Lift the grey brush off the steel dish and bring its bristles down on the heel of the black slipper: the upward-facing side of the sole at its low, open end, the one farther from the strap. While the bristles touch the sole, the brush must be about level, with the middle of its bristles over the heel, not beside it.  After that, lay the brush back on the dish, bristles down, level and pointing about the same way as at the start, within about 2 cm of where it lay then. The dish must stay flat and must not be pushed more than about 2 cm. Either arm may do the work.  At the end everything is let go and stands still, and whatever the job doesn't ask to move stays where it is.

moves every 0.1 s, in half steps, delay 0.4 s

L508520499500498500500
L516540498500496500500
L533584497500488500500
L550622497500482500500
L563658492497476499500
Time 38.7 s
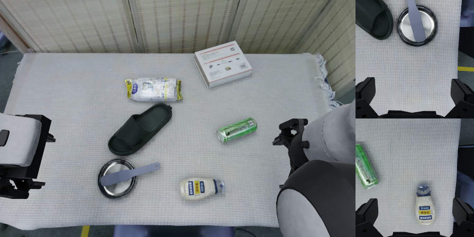C568 R555613268501600501498501400085e554531148 L429613270499600501498501400085e429531150

L567676491497472499500
L562686490497470499500
L558688490497468499500
L546680492497472499500
L538674495497476497500
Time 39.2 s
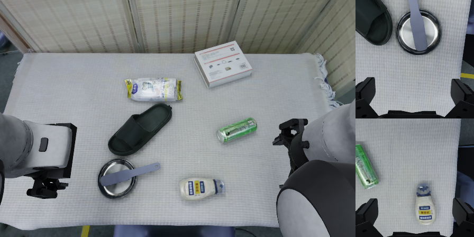C568 R555613268501600501498501400085e554531148 L436628270499600501506501400085e430529155

L527642497497482497500
L516614498497488497500
L511572500497492499500
L505540502
L501518504
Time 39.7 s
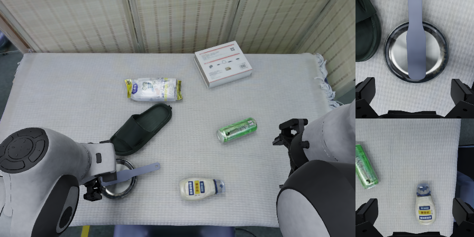C568 R555613268501600501498501400085e554531148 L444657268499600501521502402085e433524175

L500506506
L498502507
L498502505
L499504503
L498504501
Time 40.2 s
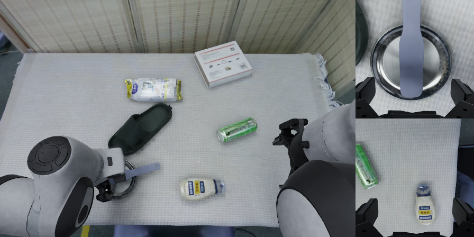C568 R555613268501600501498501400085e554531148 L446671268500600499525499403085e434523192

hold
hold
hold
hold
hold
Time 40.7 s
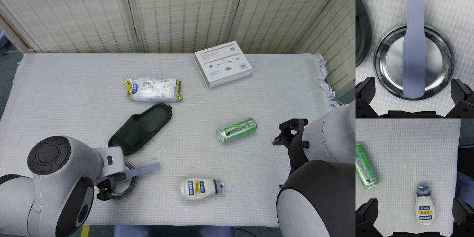C568 R555613268501600501498501400085e554531148 L446671268500600500526500403085e434523193

hold
L502518499500500500489
L504536499500500500489
L506566498500500500480
L505590496497500499488
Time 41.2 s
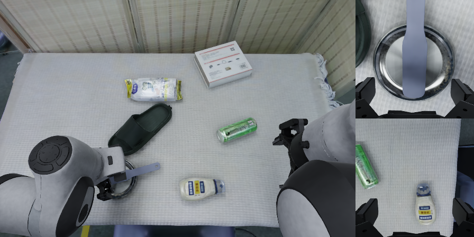C568 R555613268501600501498501400085e554531148 L446671268500600500526500403085e434523194

L504590494497500499490
L504582494
L502554499
L499530504
L496512508
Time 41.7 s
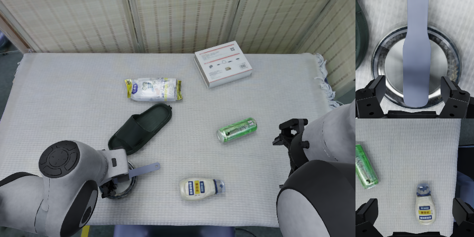C568 R555613268501600501498501400085e554531148 L446677269499600502525502403063e434524201

L496502506
L495498504500498500460
L494498502500498500460
L496500499500500500460
L496500499500500500460
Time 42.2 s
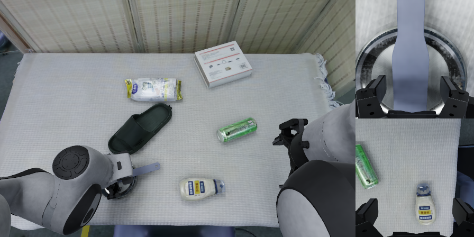C568 R555613268501600501498501400085e554531148 L448687268500600500525500403061e432528216

L497500499500500500461
L499500498500500500465
L501500497500502500465
L501500497500502500465
hold
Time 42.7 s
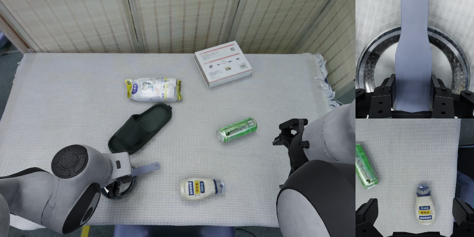C568 R555613268501600501498501400085e554531148 L447687268500600500526500403035e432528216

hold
hold
hold
L499480498
L499462498
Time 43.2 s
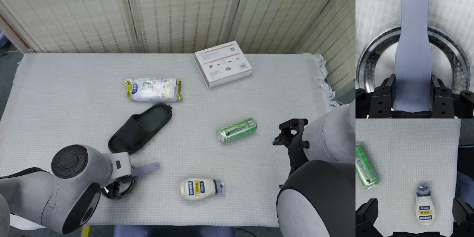C568 R555613268501600501498501400085e554531148 L447687268500600500526500403035e432528216

L505420502
L508384506499498503490
L528356526501494504490
L548342545501490504490
L577364568503486503490
L602392583501482502490
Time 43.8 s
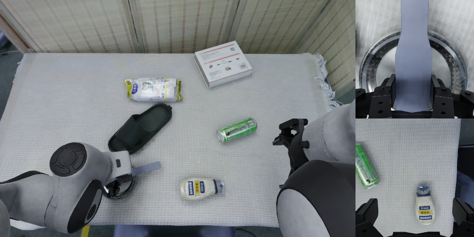C568 R555613268501600501498501400085e554531148 L448684269502600499526499403035e433527211

L620434591499478503490
L629468598494476502490
L629494607492476503490
L628510616492474501490
L620522629492474501490
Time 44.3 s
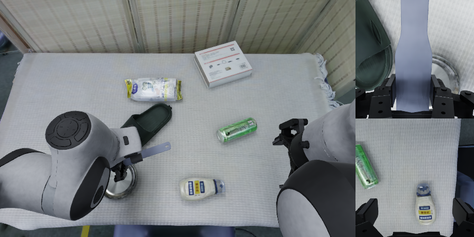C568 R555613268501600501498501400085e554531148 L460661280501600503531502405035e436523194

L612528641492476501490
L564544649492476503490
L520556656492478503490
L466568642493482505490
L432572624495486504490
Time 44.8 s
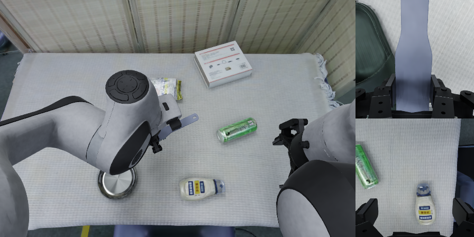C568 R555613268501600501498501400085e554531148 L483657298501600503543502410035e438527210

L436564589496490506490
L452552562497496503490
L478528540
L492510526
L499498520
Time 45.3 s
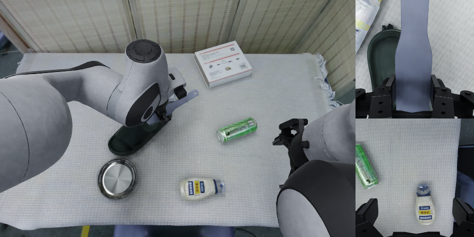C568 R555613268501600501498501400085e554531148 L483668321502600501552500415035e438538233

L498492518
L497492516
L497494514
L497496510
L498498505
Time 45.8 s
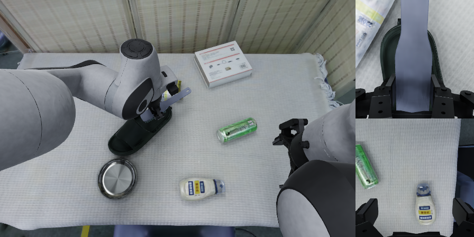C568 R555613268501600501498501400085e554531148 L479674326502600499553498415035e437542239

hold
hold
hold
hold
hold
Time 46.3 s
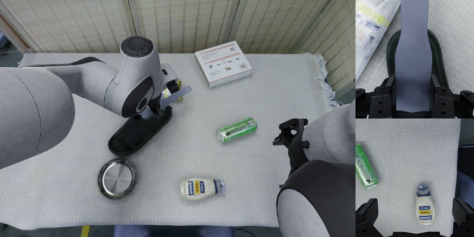C568 R555613268501600501498501400085e554531148 L479673328501600501552500414035e437543240

hold
hold
L500504500
L501510502
L501514502
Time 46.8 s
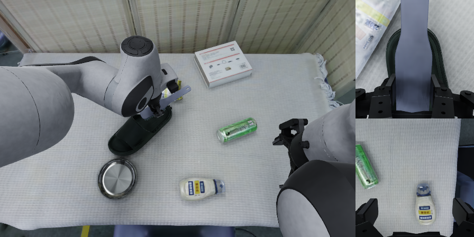C568 R555613268501600501498501400085e554531148 L479673327501600500553500415035e437543240

L503518503
L504520505
L505518507
L505518509
L506520511
L506518511
L508520510
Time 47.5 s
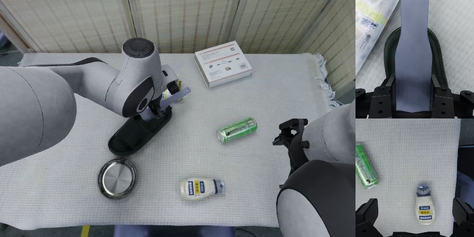C568 R555613268501600501498501400085e554531148 L479675327500600499553499415035e437544241

L508522510
L508520510
L508520510
L506522511
L506520511
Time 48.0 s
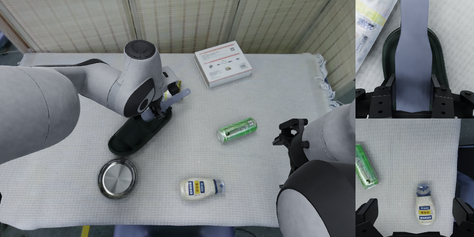C568 R555613268501600501498501400085e554531148 L479678327500600498553498415035e437546243

L504520511
L504522511
L503520509
L503522509
L501522510
